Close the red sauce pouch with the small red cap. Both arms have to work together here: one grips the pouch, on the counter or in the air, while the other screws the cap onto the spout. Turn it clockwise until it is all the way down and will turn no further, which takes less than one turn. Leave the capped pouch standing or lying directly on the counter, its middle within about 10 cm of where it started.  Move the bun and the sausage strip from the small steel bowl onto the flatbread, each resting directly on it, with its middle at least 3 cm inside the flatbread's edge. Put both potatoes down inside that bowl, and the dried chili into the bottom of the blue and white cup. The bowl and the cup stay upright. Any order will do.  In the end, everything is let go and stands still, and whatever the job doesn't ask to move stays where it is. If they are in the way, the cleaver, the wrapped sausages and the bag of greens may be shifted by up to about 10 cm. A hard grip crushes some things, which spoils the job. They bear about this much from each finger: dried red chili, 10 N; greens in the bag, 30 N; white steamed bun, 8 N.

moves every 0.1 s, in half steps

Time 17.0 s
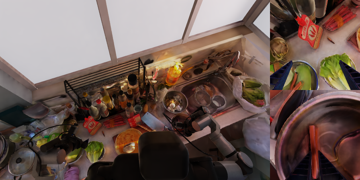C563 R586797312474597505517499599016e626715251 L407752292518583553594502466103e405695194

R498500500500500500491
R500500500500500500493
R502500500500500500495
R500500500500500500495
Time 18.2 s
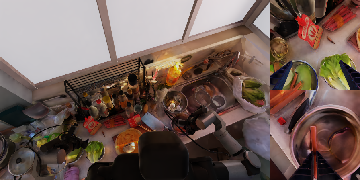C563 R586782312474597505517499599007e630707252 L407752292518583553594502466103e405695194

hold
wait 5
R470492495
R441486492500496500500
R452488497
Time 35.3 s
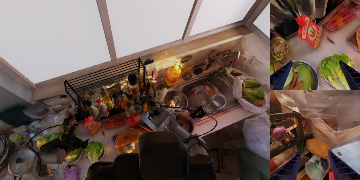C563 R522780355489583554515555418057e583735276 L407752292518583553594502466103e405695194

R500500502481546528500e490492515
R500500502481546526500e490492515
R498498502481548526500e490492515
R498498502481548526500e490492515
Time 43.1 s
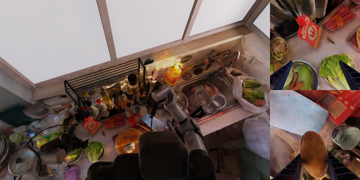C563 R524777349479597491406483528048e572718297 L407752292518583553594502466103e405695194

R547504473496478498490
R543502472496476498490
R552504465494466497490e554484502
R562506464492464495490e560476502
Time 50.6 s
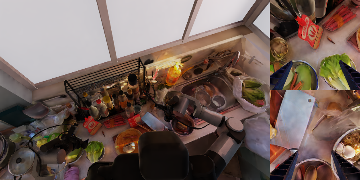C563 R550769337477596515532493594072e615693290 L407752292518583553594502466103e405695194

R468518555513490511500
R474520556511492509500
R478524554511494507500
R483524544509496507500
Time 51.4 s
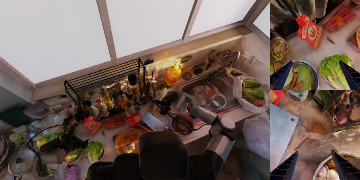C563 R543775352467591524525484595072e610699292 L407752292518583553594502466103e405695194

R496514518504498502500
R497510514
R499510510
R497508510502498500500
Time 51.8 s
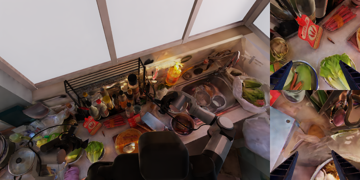C563 R542776355465590525525483595072e609700293 L407752292518583553594502466103e405695194

R495506512
R497506512502498502500
R497506512
R499504506
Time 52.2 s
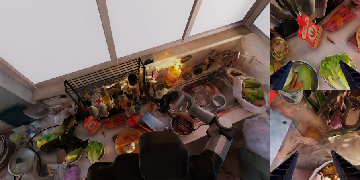C563 R542778357464590526524482595072e608701293 L407752292518583553594502466103e405695194

hold
hold
hold
R493526505
R489552511500502498500
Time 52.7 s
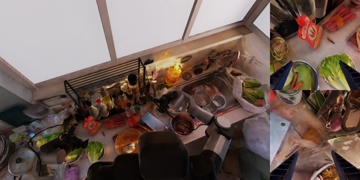C563 R540780358464589526524481595072e606703294 L407752292518583553594502466103e405695194

R491566509
R491564509498502496500
R491556509
R489550509
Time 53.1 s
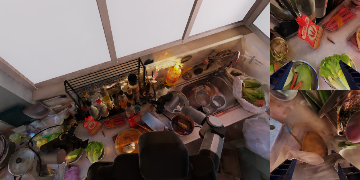C563 R537792360466590526524481595072e600708295 L407752292518583553594502466103e405695194

R493538509
R495530506
R500516502
R502506500
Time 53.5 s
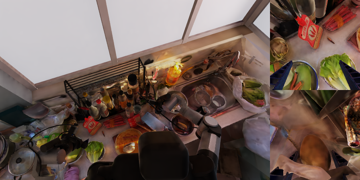C563 R536796361466590526525482595072e596710296 L407752292518583553594502466103e405695194

R504502500500500500460
R504502500500500500460
R502502498500500500460
R504502500500502498460
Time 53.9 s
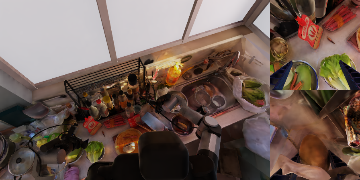C563 R536796362466590526524482595058e596710296 L407752292518583553594502466103e405695194

R504502500500502498460
R502502498500500500460
R500476498
R500452498
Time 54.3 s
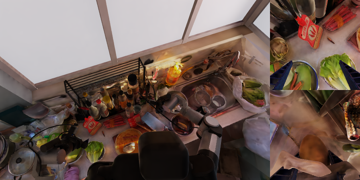C563 R537794361467591526525482595058e598709295 L407752292518583553594502466103e405695194

R494428501
R492420497
R494426479
R494432463
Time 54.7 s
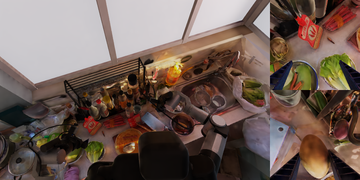C563 R537780358467591526526482595058e603704296 L407752292518583553594502466103e405695194

R495460475
R495486493
hold
R498496502
R498496504
R498496504
R498496502
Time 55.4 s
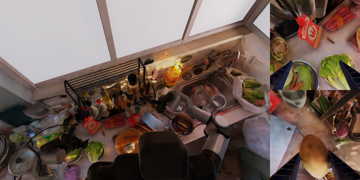C563 R537778355466590526525482595058e605702295 L407752292518583553594502466103e405695194

R498496502
hold
hold
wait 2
R513490475498506498490
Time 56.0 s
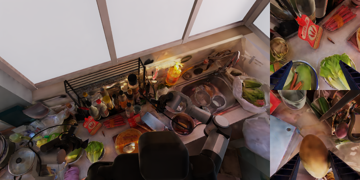C563 R537777355467590527526482595058e606701294 L407752292518583553594502466103e405695194

R525482450496512498490
R533482439494514497490
R537484438494516499490
R536484441496514500490
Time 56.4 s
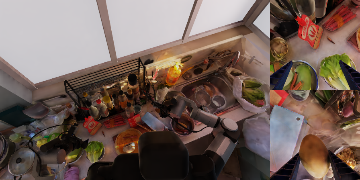C563 R543773345470592527536484592058e613698290 L407752292518583553594502466103e405695194

R546490445494516497490
R552494449492520497490
R551496457492520497490
R554502463492522497490
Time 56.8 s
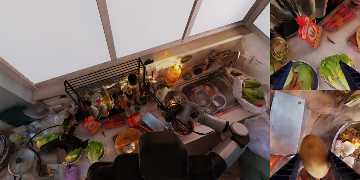C563 R554771335477593527550487586058e621694283 L407752292518583553594502466103e405695194

R563508470492524497490
R561510474492522497490
R560514480492522497490
R566516483492522497490
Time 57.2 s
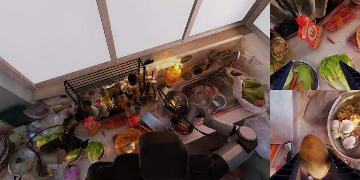C563 R567773331483595526563490577058e626690277 L407752292518583553594502466103e405695194

R570518485492524497490
R569524491492526497490
R567532493490528497490
R547524493492520497490
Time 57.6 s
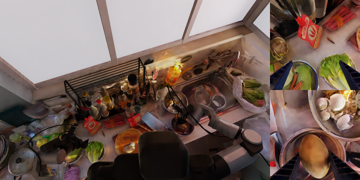C563 R579777330489596524574492566058e629688273 L407752292518583553594502466103e405695194

R532538501496508500490
R527558511
R522546504
R512538503
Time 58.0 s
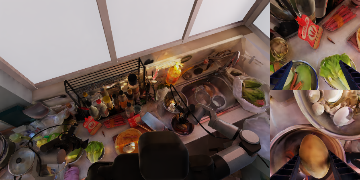C563 R585785332490597523577493564058e629691273 L407752292518583553594502466103e405695194

R507546509
R506544499
R503530492
R501524490
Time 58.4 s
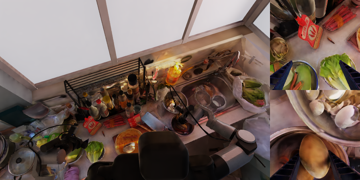C563 R585791333490597523577493564058e627695273 L407752292518583553594502466103e405695194

R501526488
R501518490
R499512490
R501508492498500500514
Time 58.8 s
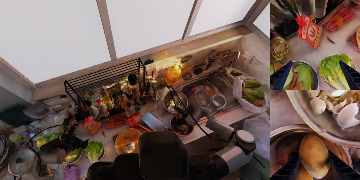C563 R585793332490597524577493564058e627696273 L407752292518583553594502466103e405695194

R501508492498500500508
R501508492498500500506
R501506492
R501504494
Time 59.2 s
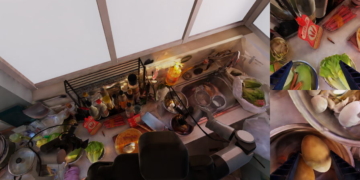C563 R585793332490597523577493564066e627696273 L407752292518583553594502466103e405695194

hold
R503470494
R503440492
R502420498
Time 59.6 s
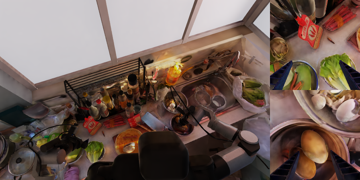C563 R586787330490597522577493564066e629692272 L407752292518583553594502466103e405695194

R498420498
R500452500
R498482504
R498496502
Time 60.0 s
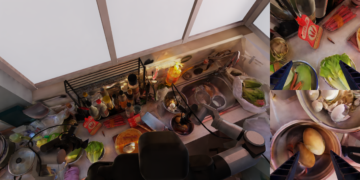C563 R586779329490597522577493564066e631686271 L407752292518583553594502466103e405695194

R498496502
R498496502
R498496502
R500496502
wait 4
R491472489496492496474
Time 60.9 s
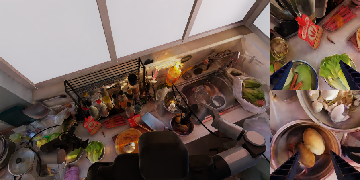C563 R586778329490597522576493564060e631685271 L407752292518583553594502466103e405695194

R484446476493484491474
R471426467493474489485
R469422454489470487500
R467436454488468485500
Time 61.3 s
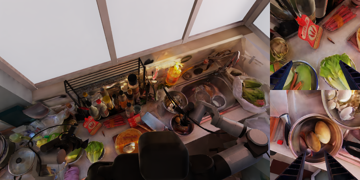C563 R581764320496599513563492577041e629681274 L407752292518583553594502466103e405695194

R466452456488466485500
R463474454487466487500
R467490452488466485500
R467508448486466484500
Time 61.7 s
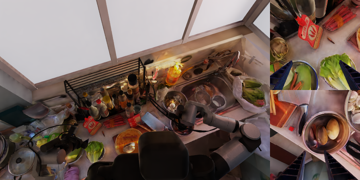C563 R575759312504600505545494589041e625682281 L407752292518583553594502466103e405695194

R467520450486466484500
R471538453488468485500
R471548455487470487500e453520545
R481536466491480491500e466498535
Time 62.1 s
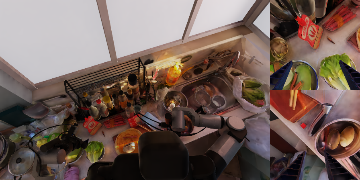C563 R568766302515599497522500598041e615689291 L407752292518583553594502466103e405695194

R487540474493484491500
R485550474493484491500
R487552470493484491500
R492542477495488493500e467504523
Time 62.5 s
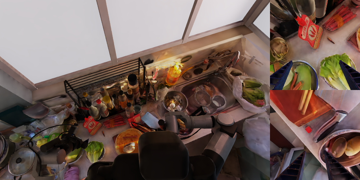C563 R565775297520598495511503599041e609694295 L407752292518583553594502466103e405695194

R496524485494494495500e480482520
R499518494496494496500
R497522494498494498500
R497524490498496498500
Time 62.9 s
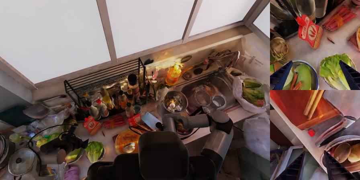C563 R564779295522597494506504600041e605693298 L407752292518583553594502466103e405695194

R497520490498496498500e483496512
R499516492498496498500e482488514
R500512498
R500512496498498496500
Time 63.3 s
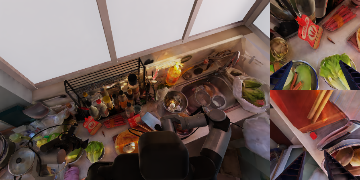C563 R564782294524597494504505600041e603692300 L407752292518583553594502466103e405695194

R498512496
R498514496498498498500
R500510496e489492509
R500506496488456503500e491480511
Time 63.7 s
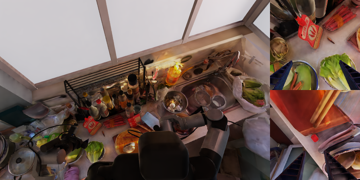C563 R563784293524597493496508600041e601692301 L407752292518583553594502466103e405695194

R502502502477414506500
R504502500486444503500
R504500500498488500500
hold
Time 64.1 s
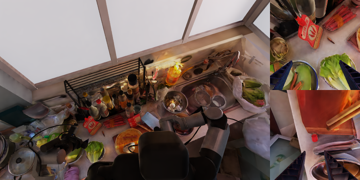C563 R563784293525597493466516593041e600690302 L407752292518583553594502466103e405695194

hold
hold
R504516498506494501494
R508530497514488501494
R512546483518484502500
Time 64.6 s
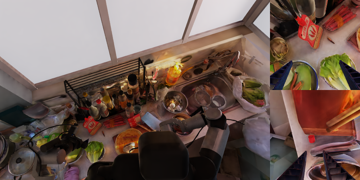C563 R564788294524597503461507592035e601692301 L407752292518583553594502466103e405695194

R512552481520482502500
R514544479512486501500
R512534485504492500500
R507530493
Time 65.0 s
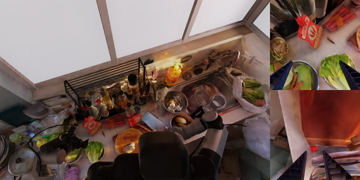C563 R566795292522597513454499589035e601698299 L407752292518583553594502466103e405695194

R508532497e512532481
R506520499e512526483
R504506498
R500500502502500500493
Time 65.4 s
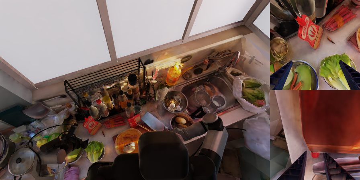C563 R567799292522597513453499588034e603702296 L407752292518583553594502466103e405695194

R500502500500500500493
R500502496498500500486
R500502496500500500486
R500500500500500500486
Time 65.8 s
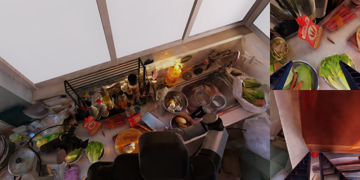C563 R567799292522597513453499589018e603702296 L407752292518583553594502466103e405695194

R500500498500500500489
R500500500500500500490
R500500502500500500494
R500500500500500500494
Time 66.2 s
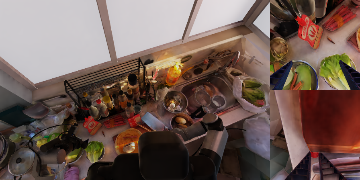C563 R567799292522597513453499588017e603701297 L407752292518583553594502466103e405695194

R492470501490500499494
R486440503480500498490
R474420521482504502490
R473416525481510504490
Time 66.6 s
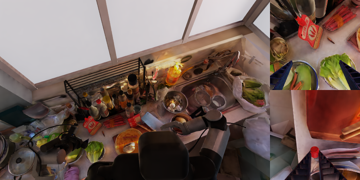C563 R564787291523597498455513589017e603694299 L407752292518583553594502466103e405695194

R478434534495524508490
R482454538507536509490
R487464531507538509490
R486466537507538511490
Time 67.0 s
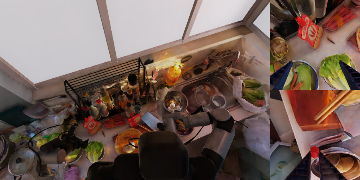C563 R561777298516599494477509597017e606686299 L407752292518583553594502466103e405695194

R486466537507538511490
R486466537507538509490
R486464537507536509490
R488464537509538511490
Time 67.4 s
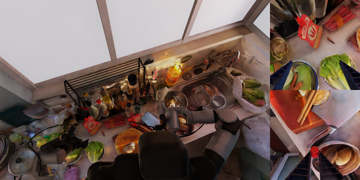C563 R558771304508600496504504600017e609682297 L407752292518583553594502466103e405695194

R488464537509538511490
R488466537507538509490
R486464537507538509490
R486464537507538511490
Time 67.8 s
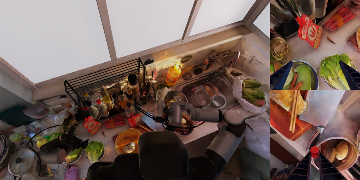C563 R556764311500600499531501595017e611678296 L407752292518583553594502466103e405695194

R486464537507536511490
R488464537507536509490
R488468533507534509490
R491470529507532509490
